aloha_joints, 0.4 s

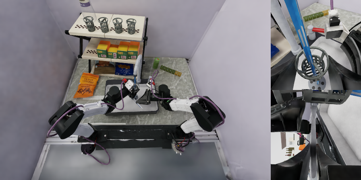R joints 31 85 26 43 -47 65, 202 -10 142, 17 97 -19, 21 -22 -95, 12. L joints -44 82 31 49 8 6, 296 3 185, 63 -78 -2, -78 -62 -9, 58. Camera -131 33 864, 51 -3 -86, -3 -100 2
[-0.767, 1.434, 0.539, 0.860, 0.145, 0.104, 0.67, 0.546, 1.489, 0.450, 0.743, -0.819, 1.129, 0.14]

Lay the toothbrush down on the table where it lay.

[-0.767, 1.434, 0.539, 0.860, 0.145, 0.104, 0.51, 0.541, 1.281, 0.291, 0.684, -0.817, 1.124, 0.00]
